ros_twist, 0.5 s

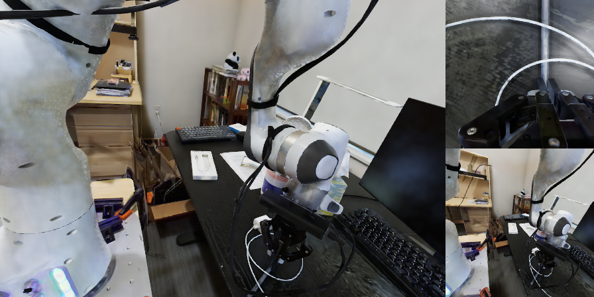R 410 -98 15, -31 -14 -94, -42 91 0, 8. Camera 93 -337 472, 44 79 -43, 89 -43 13

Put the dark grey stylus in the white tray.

twist: {linear: {x: 0.004, y: 0.000, z: 0.026}, angular: {x: 0.03, y: -0.14, z: -0.25}}
gripper: {position: 0.000}
